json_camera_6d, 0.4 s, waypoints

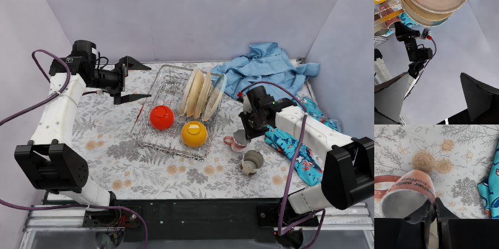R 235 43 860, -12 21 97, 95 -27 18, 6. L -129 -133 708, 76 0 65, -2 -100 3, 80. Camera 849, -2 -51 -86
{"right": {"position": [0.235, 0.043, 0.860], "rotation": [-0.300, -0.940, 0.160, 0.946, -0.271, 0.178], "gripper": 0.006}, "left": {"position": [-0.129, -0.133, 0.708], "rotation": [-0.646, 0.031, 0.762, -0.017, -0.999, 0.027], "gripper": 0.080}}

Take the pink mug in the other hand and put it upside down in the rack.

{"right": {"position": [0.237, -0.004, 0.785], "rotation": [-0.189, -0.979, -0.075, 0.904, -0.203, 0.375], "gripper": 0.000}, "left": {"position": [-0.132, -0.134, 0.717], "rotation": [-0.667, 0.042, 0.744, -0.034, -0.999, 0.026], "gripper": 0.080}}
